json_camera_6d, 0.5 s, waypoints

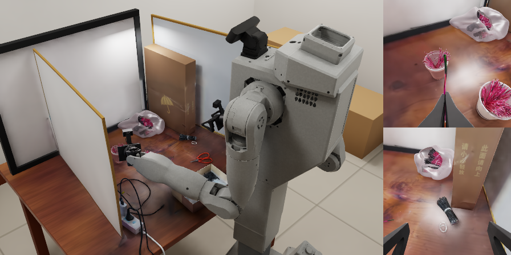R 86 -37 2107, -76 1 65, 57 -47 67, 89. L -298 101 1911, -29 -10 95, 95 -14 27, 1. Camera 1337, 0 -83 -56
{"right": {"position": [0.086, -0.037, 2.107], "rotation": [-0.311, -0.881, -0.355, 0.573, -0.473, 0.670], "gripper": 0.089}, "left": {"position": [-0.298, 0.101, 1.911], "rotation": [-0.106, -0.985, -0.138, 0.953, -0.140, 0.270], "gripper": 0.001}}

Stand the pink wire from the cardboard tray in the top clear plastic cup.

{"right": {"position": [0.086, -0.037, 2.107], "rotation": [-0.311, -0.881, -0.356, 0.572, -0.473, 0.670], "gripper": 0.089}, "left": {"position": [-0.328, 0.084, 1.914], "rotation": [-0.129, -0.954, -0.272, 0.924, -0.216, 0.317], "gripper": 0.000}}
